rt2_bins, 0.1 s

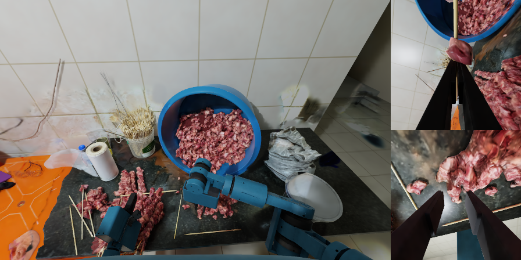R 423 -29 53, 1 0 -100, -28 -96 -1, 29. L 393 227 199, 100 -8 0, -3 -34 -94, 2. Base. Camera 60 0 798, 77 -1 -63, 0 -100 1

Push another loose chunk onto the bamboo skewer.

0 128 128 128 128 128 128 149 128 128 128 128 128 128 255 128 128 128
